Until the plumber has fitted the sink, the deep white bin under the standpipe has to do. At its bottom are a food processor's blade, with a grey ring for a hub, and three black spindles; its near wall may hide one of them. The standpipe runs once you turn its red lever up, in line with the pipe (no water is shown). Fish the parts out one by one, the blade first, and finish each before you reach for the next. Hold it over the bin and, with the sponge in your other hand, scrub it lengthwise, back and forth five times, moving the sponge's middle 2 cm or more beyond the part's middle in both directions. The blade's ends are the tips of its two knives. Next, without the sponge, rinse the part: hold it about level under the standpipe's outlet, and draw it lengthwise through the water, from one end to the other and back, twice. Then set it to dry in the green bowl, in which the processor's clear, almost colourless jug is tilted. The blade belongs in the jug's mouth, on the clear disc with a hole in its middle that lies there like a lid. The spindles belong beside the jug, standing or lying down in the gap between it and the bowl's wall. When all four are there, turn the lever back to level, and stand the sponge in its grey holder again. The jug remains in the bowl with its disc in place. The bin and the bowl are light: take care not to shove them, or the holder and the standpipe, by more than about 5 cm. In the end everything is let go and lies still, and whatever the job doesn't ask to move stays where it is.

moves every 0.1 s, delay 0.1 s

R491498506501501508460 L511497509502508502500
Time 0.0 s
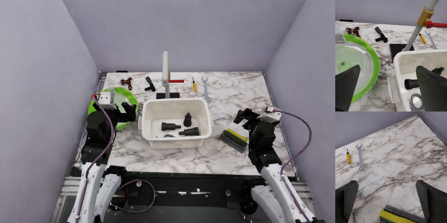C558 R592685361525514596592527472092 L448663364520510598596480482093

R483496511503503517460 L521494517505516503500
R471493518504503523460 L528496527506522505500
R465486523505504527460 L530495533508526505500
R475477519507505522460 L524491524509521504500
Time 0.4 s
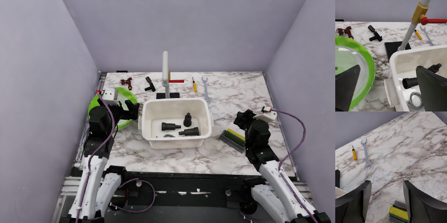C558 R586689364522520596589536472042 L453665369530512594594480472093

R475472519509505523466 L524489522510522504500
R473470519510506524486 L524489521511522505500
R472473519509505522500 L521486520512520504500
R467475522508504523500 L520490523511521504492
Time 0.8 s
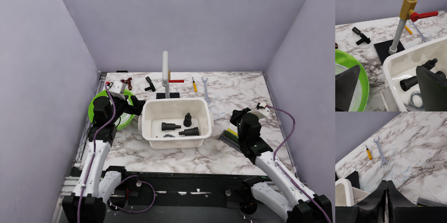C558 R575688370518524595579554471000 L460671379549515586587482453093

R467473522509505525500 L520487524512522504492
R470471521509505523500 L518482522514520503494
R466471522509505524500 L519482524514521503490
R465472522509506525500 L519480524515522503490
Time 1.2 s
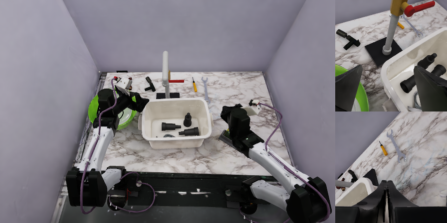C558 R565688375515526595568568471000 L465677386563517576577482439083

R467472521509506523500 L517478522515520502493
R465474522509506524500 L517483523515521502490
R465474522509506525500 L517487523515522502491
R467474521508506524500 L516486522514520502493
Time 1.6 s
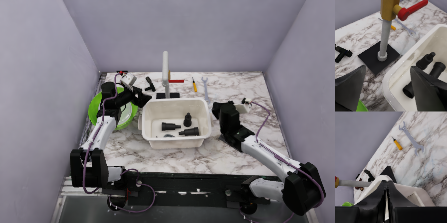C558 R555687379513526596555578471000 L469679393574514565567485427071

R464475521508506525500 L516489523514520501490
R463476521508506525500 L516490522514521501490
R465477520508506523500 L515489521514520500493
R463479521508505524500 L517493522514521500500
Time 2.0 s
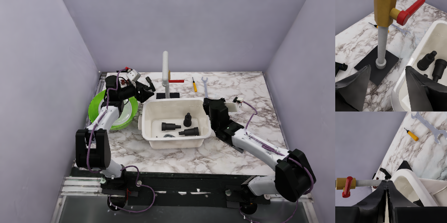C558 R544686385510527596539588471000 L474682400585512552553488416058

R463480522507506525500 L518496520514521499500
R464479522507506524500 L518495519514520499500
R462481523507505523500 L520499520513520499500
R462483524507505522500 L522501520512519499500
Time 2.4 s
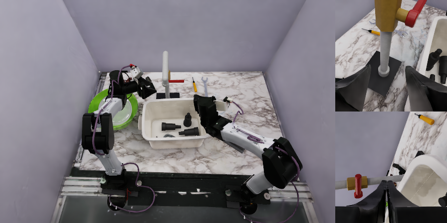C558 R532686391508527596521594472000 L478687408592508539539491409058

R462484525506504521500 L525502521512519499500
R465485527506504517500 L529503518511516499500
R471485526506503514500 L530501514509513499500
R477485524506503511500 L528497510509510499500
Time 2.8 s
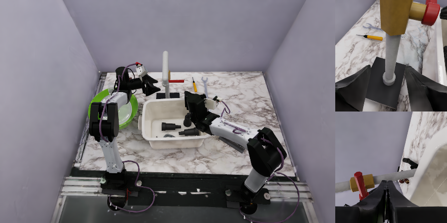C558 R521688398505527596507596473000 L484693415596506526526494404058

R481485521505503509500 L524493508508508499500
R486484515505502507500 L516490506507506499500
R490483514504502505500 L514489505506504499500
R493484513504502504500 L514489503505503499500
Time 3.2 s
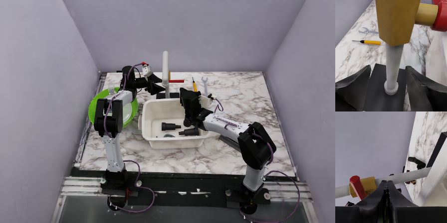C558 R516689403505526596501597474000 L490694418598504521521497402058

R494484514504502503500 L515489502504503499500
R496487514503502502500 L516489503504502499500
R497489514503502502500 L514490504503501499500
R498489514503502502500 L513490505
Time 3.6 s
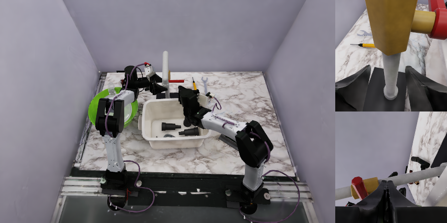C558 R514687406505525597500597475000 L494694417598504518518499402058

R497490514503501502500 L513490506
R499489512502501501500 L510490506
R500488510503501502500 L507490505
R501487508503501501500 L505490504
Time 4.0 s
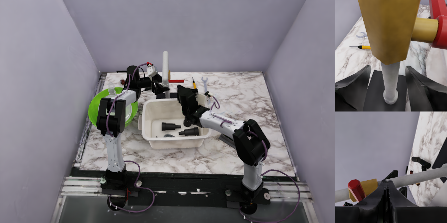C558 R513688408505524597500597476000 L496694417598504518518500402058

R501488506 L504490504
R501488506 L504490504
R501488506 L504490504
R500489506 L504491503
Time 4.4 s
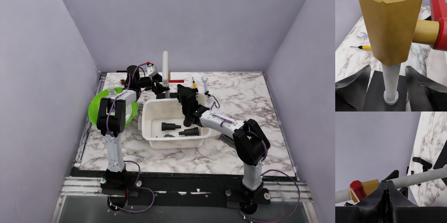C558 R513687408505524597499597476000 L496693418598503519519500402058

R500493504 L503495501
R500498502
hold
hold
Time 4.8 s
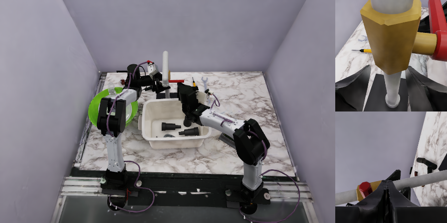C558 R513685409505522597499597478000 L497692418598503518518501402058

hold
hold
hold
hold
hold
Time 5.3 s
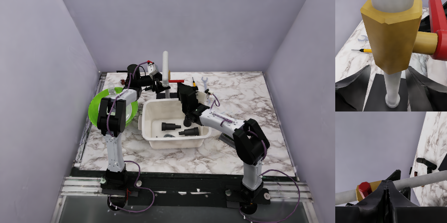C558 R513685410505522597499598478000 L497692418598503518518501402058

R501489499501497499500 L498500498500500501460
R501477499503493498500 L497500495500500501460
R502468499506489497500 L497500495500500501460
R503459498510487498500 L496500500500497501475
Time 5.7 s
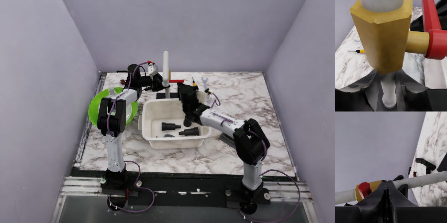C558 R513685410504522597502597478000 L498692417599503515515500401025

R500448495513485499500 L496500500500497501476
R497443491514483500500 L496500500500497501476
R491441490516482500500 L496500500
R486436490518482502500 L496500500
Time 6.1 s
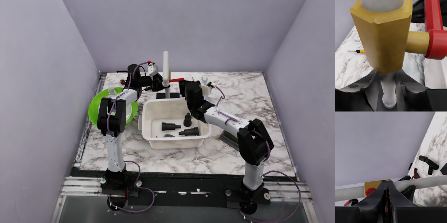C558 R514679412493518598509598483000 L498692417599503515515500401025

R479431490520482504500 L496500500
R473428490522482506500 L497500499
R477431490520485508500 L498500499
R481437490517488509500 L498500499
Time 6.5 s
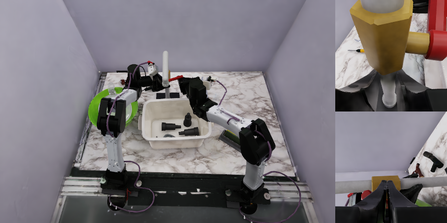C558 R512674412483511598515599492000 L498692417599503516516500401025

R478446491516488508500 L498500499
R475452491516487508500 L498500499
R473454492516487508500 L499500498
R472459492515487507500 L499500498
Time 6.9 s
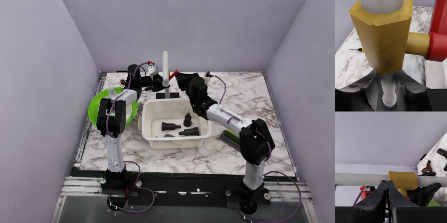C558 R508667413476502597513599501000 L498692417598504518518500402025

R473464491513488507500 L499500498
R474467490512488506500 L499500498
R474470489511488505500 L499500498
R475474488510489505500
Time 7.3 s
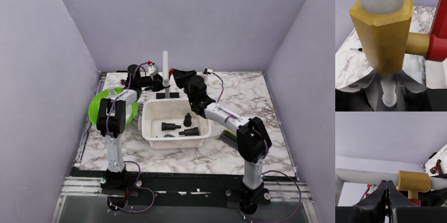C558 R504663414470495595511599509000 L498692417598504519519500402025

R475477489509489504500
R474480489508490504500
R475481488507490504500
R478483487506491503500
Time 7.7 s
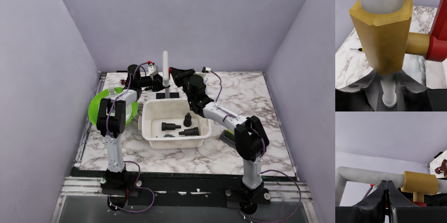C558 R502662415468491594509599513000 L498692417598504519519500402025

R479484486505491503500
R480485486505492502500
R480485485505492503500
R481485485504492502500
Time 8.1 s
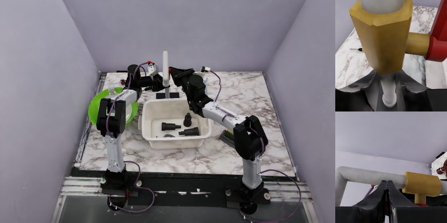C558 R502661415468490594509599514000 L498692417598504519519500402025

R482485486504492502500
R484487488503493502500
R490491491502495502500
R493494494502496501500
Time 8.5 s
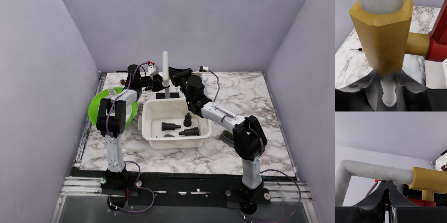C558 R499659414465487593508598516000 L498692417598504518518500402025

R494494494502496501500
R503491490503496502500 L499501498500502500531
R512489486503496502500 L500501497500502500531
R519497475502497501500 L486502496499501500529
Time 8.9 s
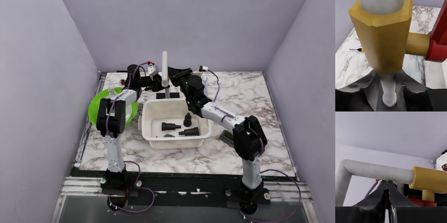C558 R498659413463486592507598517000 L497692417598504517517501402039

R525508466500497498500 L474500494498500500500
R525511466499498497500 L470498493497500500500
R528519471498497490500 L473488491493494501500
R532529478496497482500 L481481489489489502500
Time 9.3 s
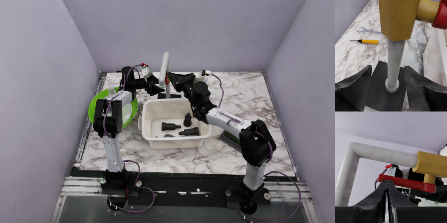C558 R499658402454483587505598521000 L488695416598505520520497402055

R545540486494499475500 L491479484486485502500
R552544490493500471500 L495480485484481503500
R559546495492501468514 L498487486481478503500
R560550495491500466506 L500494485478476503500
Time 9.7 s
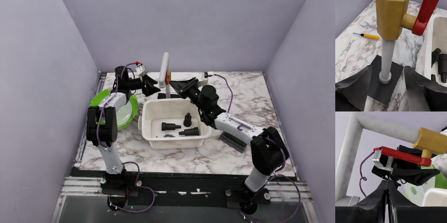C558 R503660392441489580517595526000 L483687410595510531532490406055

R559554492491499465508 L503498483476476502500
R559559490490498464500 L507499480476476502500
R548556494489502472512 L508500488481482501495
R549556493489501472509 L507501487482481501495
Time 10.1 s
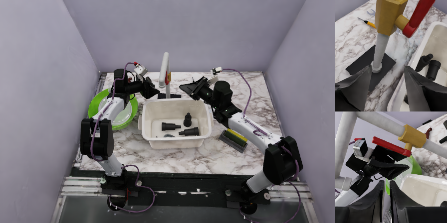C558 R515663386432505573539587531010 L482684402585521548553475419054

R552557491490501471507 L505503486481480501500
R560557487490499468509 L506505479478477501500
R555548492492503474508 L506501485484482501500
R554546489492502473506 L505499485485481501500
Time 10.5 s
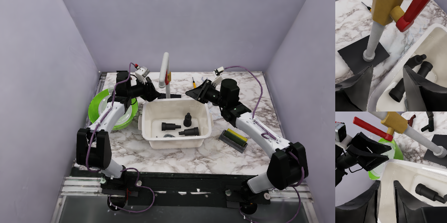C558 R523670382429520567554577534024 L483684396576531558566465433051

R554546486493500472509 L503504485483479501492
R561549483492498469509 L505508479480477501492
R567545482494497468514 L506509476480475501490
R568540479495496468509 L504510478481474501495
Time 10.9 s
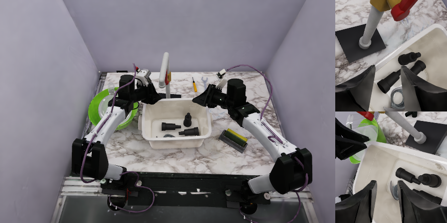C558 R531677378428533561564567538033 L483685390566541563575460448043

R553533482495498475506 L501510487486479500500
R552534479494497474509 L501515489485478501500
R554536477494497473508 L502517489485477501500
R550533482494499477506 L505513491488482501500
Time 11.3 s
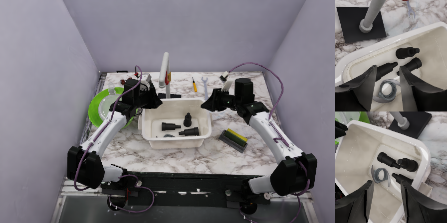C558 R540682373430546555571553547045 L483688384553552568584456468039

R555534480494499475500 L506513489488481500492
R556536476494497474500 L504514490488478501492
R550530479494499477500 L505511493490481501494
R553533477493497476500 L507513490489480501495
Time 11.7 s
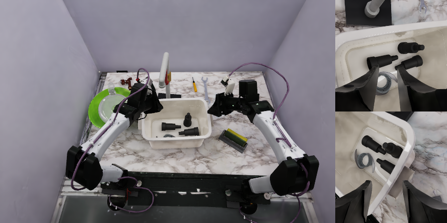C558 R550688369435558549575538554047 L485693377540563566589456488032

R555535475493496473500 L506515491488478501500
R561539472492494470500 L509518489487475502495
R564544470491493468500 L512521487486474503500
R564546467489492467500 L512522490485473504500
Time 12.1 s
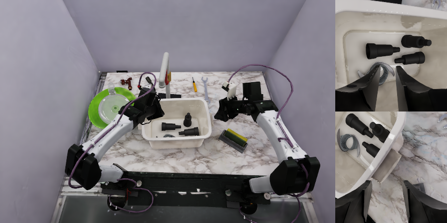C558 R557692366440566544574526562047 L485699372529572563591459505027

R564547466488491466500 L511520492486472505500
R554541470488495472500 L508509499492477503500
R553543468486495473500 L508510498492477504500
R554546466484495473500 L509512497492477504500
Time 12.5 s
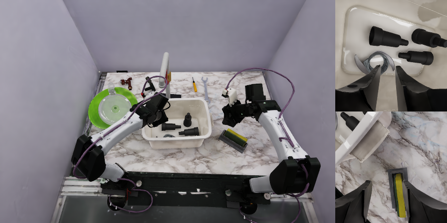C558 R566698362450577539568507573047 L487707366512583554590468530026

R549543467483498477500 L510508500494481504500
R550547462481498476500 L512512498493480505500
R551548458480497476500 L511514496491479506500
R546543460481499479500 L511508500495482505500
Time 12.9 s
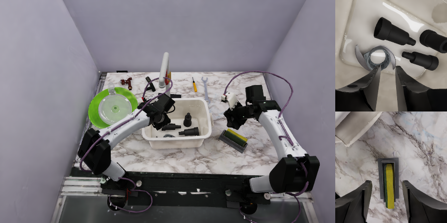C558 R572702361457583535563499578047 L489711364502589546586475545026

R541536463482502483500 L511513497493481506500
R534529468483504486500 L510516495492479507500
R531526469484506488500 L513518495491478507500
R529526469483506489500 L513520495492480508500
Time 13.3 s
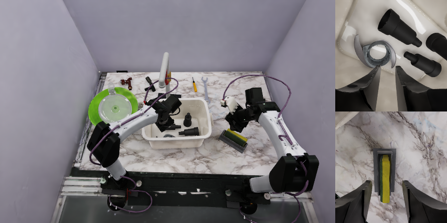C558 R576706359463587532559495581047 L492716361490593534577486562026

R528525469483507490500 L510517495493483508500
R525522471484506491500 L510513497495486506500
R518515476488504493500 L510509499497489505500
R511508483492502495500 L510509499497491504500
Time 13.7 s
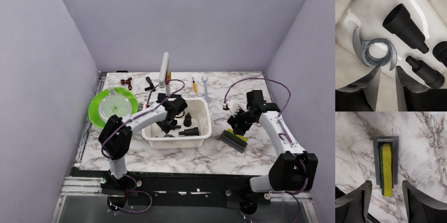C558 R581711354468591525562500578047 L493721360482595526570494571026

R506503490496501497500 L511509499497492504500
R502500495 L512509499497493504500
L512510499497494505500
L510508498498495504500
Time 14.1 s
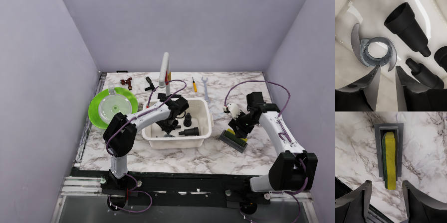C558 R583713351472594520563502577047 L494723360479595521565498576026

R499498501 L509505498499496504500
R499498501 L507503499500497503500
R499498502 L507502500501498503500
R499498501 L507502500501498503500
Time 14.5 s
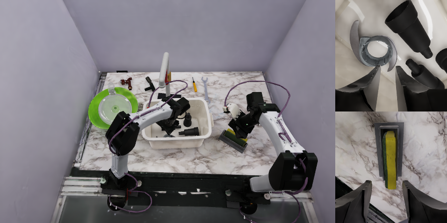C558 R583713351473594520563502577047 L495724359477596518563500577026

R499498501 L507502500501499503500
R499498501 L506502500501499503500
R499498501 L502502501502499503500
R499498501 L498500502502499503500
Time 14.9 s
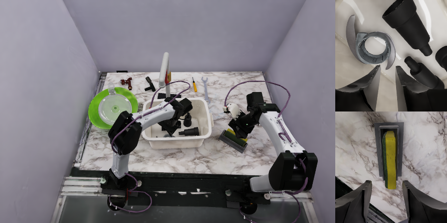C558 R583713351473594520563502577047 L498725358476596517563501578026

R498499501 L497499503
R498500501 L498499503
R498500501 L499500502
R499500502
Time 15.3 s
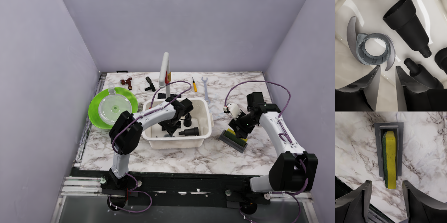C558 R583712350472594521563502577047 L497725359474595519562501578026

R499500502
R499500502
hold
hold
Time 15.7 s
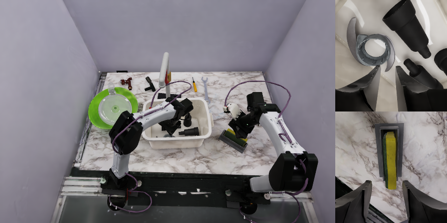C558 R583712351472594521563502577047 L497725359474595519562501578026

hold
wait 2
R501508505501499500500 L501508503502502501500
R502516511502499501500 L501515506505503503500
R502525510 L501522506504503502500
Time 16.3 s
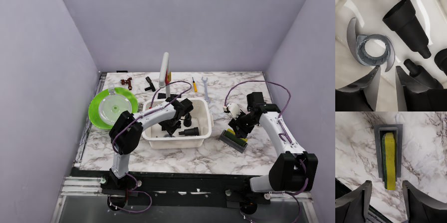C558 R583713352472593522563501578047 L497725360473594520562501578026

R502528508 L500525503503502502500
R502527505 L499524501
R502519505 L499518501
R502515505500499499500 L499515501
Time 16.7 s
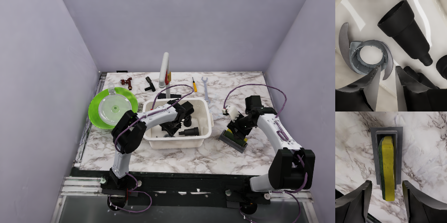C558 R583720352471593522563501577047 L497731360472593522563501578026

R502514503 L498513500
R502515501 L496514499500501501500
R502516498497499500500 L495514498
R502512499 L496512498
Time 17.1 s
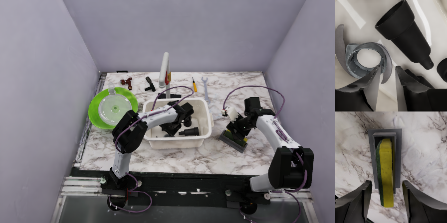C558 R583723352471593523563501578047 L497733361472593523563500578026

R502512499 L495511498499501501500
R501512497497499499500 L494510498
R501512496497500499500 L494510497498501502500
R501509497497500499500 L494509497
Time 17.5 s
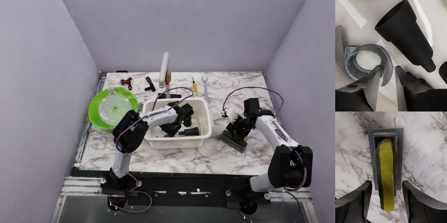C558 R583724352471593522563501578047 L497734361472593523563500577026

R502508498 L495507498
R502506499 L495505498
R502506499 L496504499
R502506498 L496504498
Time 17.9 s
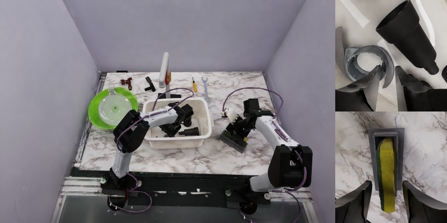C558 R583725352471593522563501578047 L497736360471593522564501577026

R502506498 L497503498
R502505499 L498502499
R501503499
R501502499
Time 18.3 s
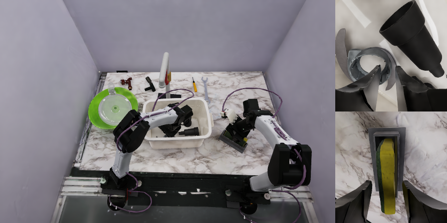C558 R583726352471594520563503578047 L496737359471593521564503577026

hold
hold
hold
hold
